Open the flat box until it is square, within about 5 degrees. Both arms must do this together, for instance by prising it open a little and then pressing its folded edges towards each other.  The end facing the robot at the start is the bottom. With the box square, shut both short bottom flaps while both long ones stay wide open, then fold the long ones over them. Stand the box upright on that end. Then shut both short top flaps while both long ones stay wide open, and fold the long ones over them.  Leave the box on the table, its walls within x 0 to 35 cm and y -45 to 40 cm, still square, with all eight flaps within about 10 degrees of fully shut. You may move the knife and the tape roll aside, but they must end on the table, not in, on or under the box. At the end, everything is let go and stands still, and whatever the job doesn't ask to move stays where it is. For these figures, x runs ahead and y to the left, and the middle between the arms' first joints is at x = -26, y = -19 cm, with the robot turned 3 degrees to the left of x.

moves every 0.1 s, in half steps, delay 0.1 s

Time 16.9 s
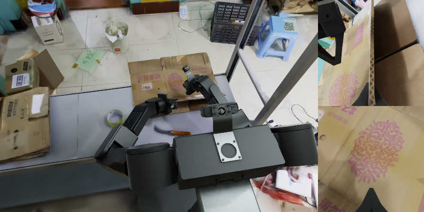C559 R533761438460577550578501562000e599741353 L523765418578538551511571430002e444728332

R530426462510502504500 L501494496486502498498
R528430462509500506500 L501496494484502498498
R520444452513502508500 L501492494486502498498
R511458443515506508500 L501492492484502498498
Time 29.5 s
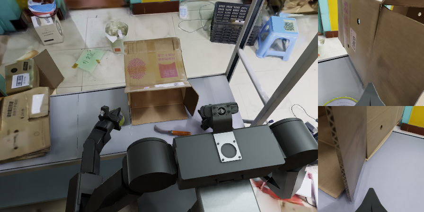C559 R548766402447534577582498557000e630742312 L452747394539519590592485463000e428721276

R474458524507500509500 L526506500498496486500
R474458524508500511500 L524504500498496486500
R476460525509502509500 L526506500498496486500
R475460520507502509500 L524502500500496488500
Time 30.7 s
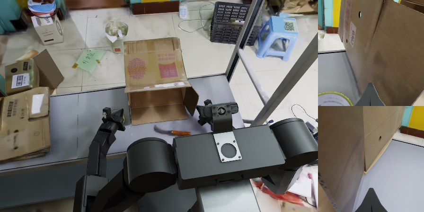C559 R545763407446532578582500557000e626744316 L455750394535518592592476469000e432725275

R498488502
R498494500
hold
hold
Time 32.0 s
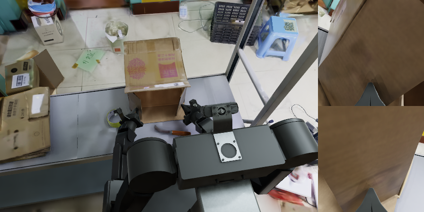C559 R525758406445527579583501556000e610749318 L473751398523519595577436495000e454740275

R448522532497498495500 L532488556496496471500
R460522538497498495500 L515492557498498486500
R467522541497498495500 L505504556
R480524535497498495500 L499512546
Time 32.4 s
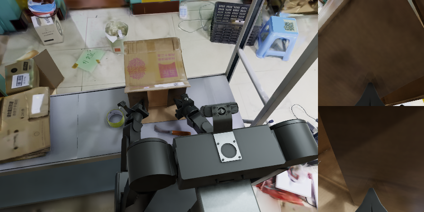C559 R516758415446527580583501556000e601749326 L479748407522516596565424497000e462745284

R487524530 L498514540
R506524491491498493500 L505506517504496490500
R521520457487498490500 L514498498510494477500
R532508436487498492500 L522496487511494469500
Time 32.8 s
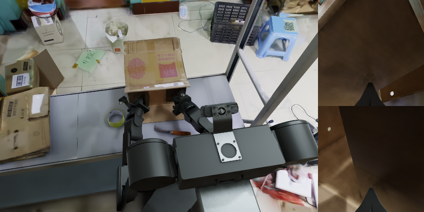C559 R514759418446531578582500557000e599749330 L480746413522511597561421495000e464746289

R542516428487498490500 L517504480508492473500
R545518430488498488500 L518500487508492473500
R539514429488498488500 L523494496511492471500
R536512427490496488500 L528490502511492471500
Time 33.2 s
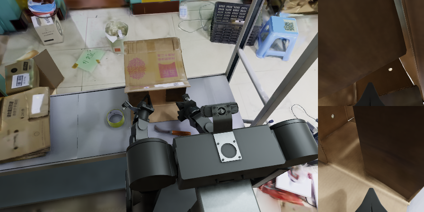C559 R521759408448541575582501557000e605749322 L486742411519496598543411488000e473748287

R534518424488496488500 L530496505509492471500
R533536434488496488500 L531494507509492471500
R523548445487496490500 L529498509506494475500
R517546458489496490500 L521504507502498484500
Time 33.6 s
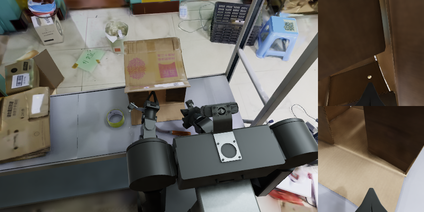C559 R526761398450548572582501557000e609749315 L492737412511483598524405480000e483750288

R511542467491496491500 L507506517499500492500e489500519
R510542473491498491500 L502502527499500496500e474500526
R510546475493498491500 L504496529
R508546475493496491500 L492494525502500502500
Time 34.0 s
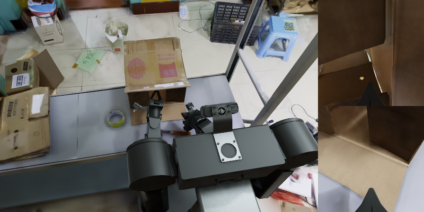C559 R527763395450551570582501557000e610749314 L496735414509480598515403479000e486751290

R508550475491496491500 L491502521
R510546475491498493500 L493506521e472498522
R510546475491498493500 L495502519e468498521
R508546475491498493500 L497500518499502504500
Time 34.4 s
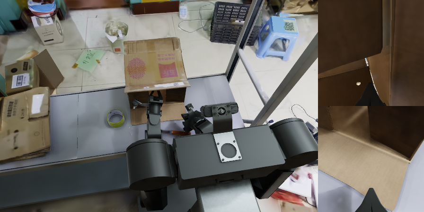C559 R527766395451553569582501557000e610749313 L495733418508479597514404478000e485751294

R508546475493498491500 L493502519
R508540475493498493500 L494506515
R506536475493496493500 L494508509
R506534477493496495500 L495510505
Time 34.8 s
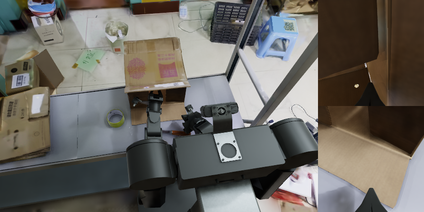C559 R527767394452554569582501557000e610749313 L495732420508478597514404477000e483751296

R505532479495498495500 L495510505
R507532479495498493500 L495510505
R506534477493496495500 L495510505
R507526483495498495500 L495506505
R509516493 L493502503
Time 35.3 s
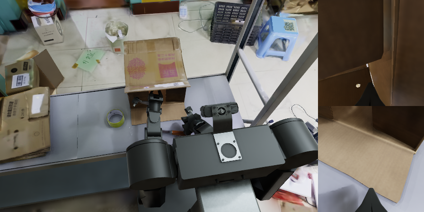C559 R527770392452556568582501558000e611749312 L495733420508479597515404478000e483751297

R503506496 L496502501
R502504498
R502504498
hold
hold
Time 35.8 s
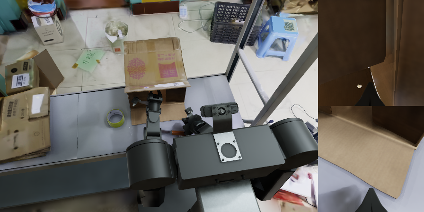C559 R528771392452557567581500558000e611749312 L495733420508479597515404478000e482750297

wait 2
L496484501
L493470503500502500500
L492454513
L490446525506500501500
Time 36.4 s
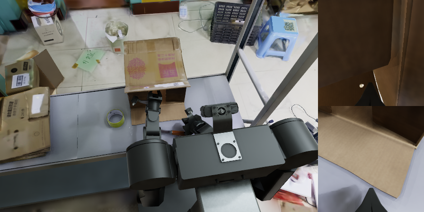C559 R528772392452557567581500558000e612749312 L494733421509482598515403481000e481750298

L493454533e481496542
L492460535e481494542
L496466536
L498470538
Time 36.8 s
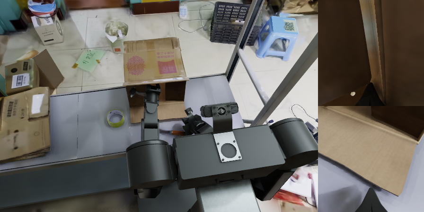C559 R528772392452557567581500558000e612749312 L492726428509481598516403480000e479749305

R496500515 L503482523
R491500531 L505490507
R487496543502500502500 L506496499
R483480556507500505500 L506498499
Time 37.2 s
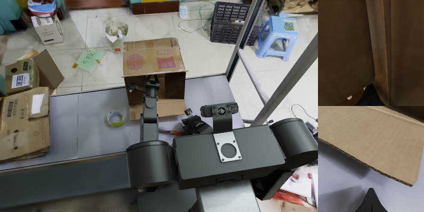C559 R528774393453559565581500558000e611749313 L492723432509480598516404479000e478749310

R486466550513502508500 L506498499e490498500
R488460541514502512500 L507498497e490498500
R488458535516502515500 L505506481
R492456537516502513500 L500514464
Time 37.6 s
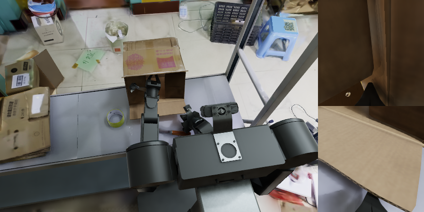C559 R526771398450552569580499559000e611749317 L493723432509480598515403479000e477749309

R496458540516502513500 L502524452
R495458542516502513500 L502530450
R497462542515502510500 L501528456
R497462542516502513500 L502526460
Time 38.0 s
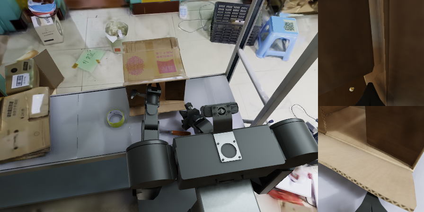C559 R524766401446542573580500560000e611749318 L494727425510480597514403478000e477750303

R501472533511504508500 L501536470
R504484523 L501542480
R501484518 L502534460
R501482520 L504526434494500501500
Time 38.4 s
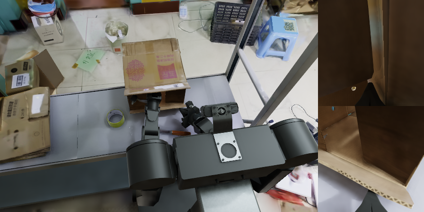C559 R524764403445537575580500560000e611749319 L494731420509477597515404476000e478750297

R501482520 L506510422
R499484516 L503482428497502504500
R499490508 L499468429495502505500
R497494504 L497464429497502506500
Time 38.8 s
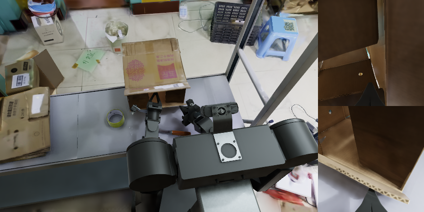C559 R525763406445536576581499559000e610749320 L495734407510483598516403481000e477749284

R496496501 L497462429495502505500
R496494501 L495460428493504507500
R496496501 L493456430495504507500
R496496501 L492442450490504511500e487486466
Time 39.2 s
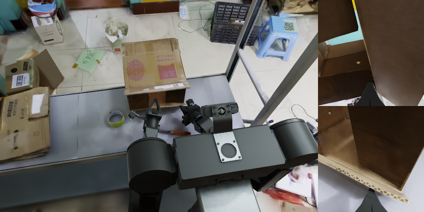C559 R525763406445536576581499559000e610749320 L495729395514490598519403487000e474746273

L495426465484506514500e484496498
L494414475495502507500
L497404491498506512500
L497422504488506514500
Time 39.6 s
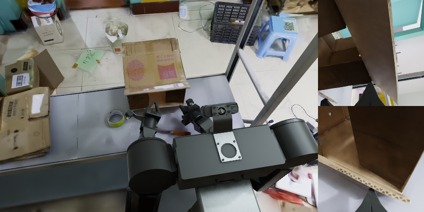C559 R524762406445536576581500559000e610749320 L494721389519507598526403502000e471745272

L499410506498506512500
L506438513501508506500
L501474522499504506500
L498494526497502508500
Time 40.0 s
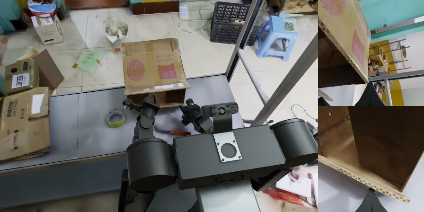C559 R524762406445536576581500559000e610749320 L493710391522514597532406507000e464746288

L499500522495502505500
L497506520495502505500e494498527
L497504518497502504500
L499508516496500501500
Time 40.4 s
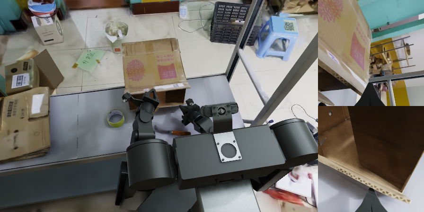C559 R524762406445536576581500559000e610749320 L493709395523517596536407508000e462746295

L499504516496500501500
L501502516496502501500
L500502512
L499506506
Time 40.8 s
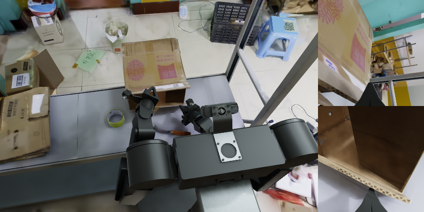C559 R524762406445536576581500559000e610749320 L493709398524519595537407509000e461745299

L500508502
L500508502
L500506500
L500506500
L500504500
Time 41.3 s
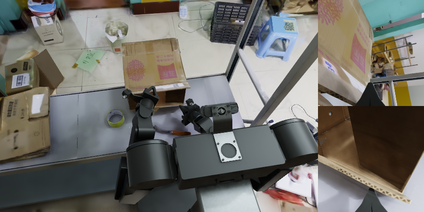C559 R524762406445536576581500559000e610749320 L493709399524520595537408510000e461745300

hold
hold
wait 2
R500494512504500503500
R500486526505500505500
